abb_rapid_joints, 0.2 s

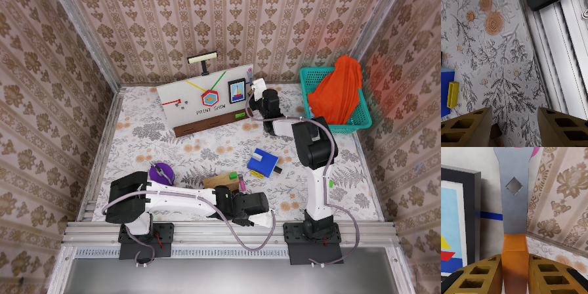R joints 17 125 75 36 3 -10, 578 -121 133, 93 26 -25, 31 -93 19, 18. L joints -88 96 63 -29 -10 28, 64 -89 92, 21 -44 -87, -90 26 -35, 38. Camera -165 4 949, 49 2 -87, 0 -100 -3
T_ROB_R: MoveAbsJ [16.7,124.6,74.6,36.0,2.9,-10.5], vmax, fine, tool0;
T_ROB_R: g_MoveTo 17.8;
T_ROB_L: MoveAbsJ [-87.9,96.4,63.4,-29.2,-10.4,27.6], vmax, fine, tool0;
T_ROB_L: g_MoveTo 38.1;

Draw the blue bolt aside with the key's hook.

T_ROB_R: MoveAbsJ [16.9,120.8,72.1,37.5,3.1,-10.6], vmax, fine, tool0;
T_ROB_R: g_MoveTo 4.2;
T_ROB_L: g_MoveTo 38.5;
